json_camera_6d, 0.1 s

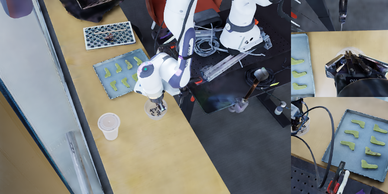R 76 51 1448, 22 48 85, 39 76 -53, 9. Camera 1241, 0 -58 -82
{"arm": {"position": [0.076, 0.051, 1.448], "rotation": [0.895, -0.446, 0.015, 0.386, 0.756, -0.529], "gripper": 0.009}}

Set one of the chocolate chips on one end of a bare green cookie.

{"arm": {"position": [0.078, 0.058, 1.451], "rotation": [0.890, -0.456, 0.016, 0.391, 0.744, -0.541], "gripper": 0.009}}
